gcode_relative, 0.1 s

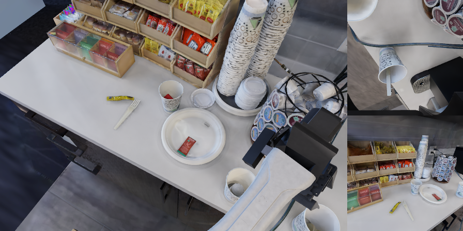R 426 -219 235, 21 -44 -87, 94 -16 31, 50. Camera 150 -8 769, 46 28 -85, 51 -86 0

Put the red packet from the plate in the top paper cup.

G91 G1 X1.0 Y11.5 Z5.2 A1.2 B-2.1 C-1.2 S49.3
